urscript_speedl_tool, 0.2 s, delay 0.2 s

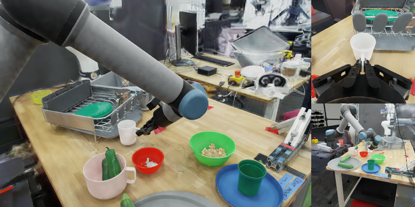R -82 458 719, -73 64 26, 34 1 94, 5. Camera 521, -2 42 90, 100 5 0

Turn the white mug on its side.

speedl(in_tool([0.044, -0.001, -0.037, 0.00, 0.00, 0.00]), a=5)
rq_move(255)
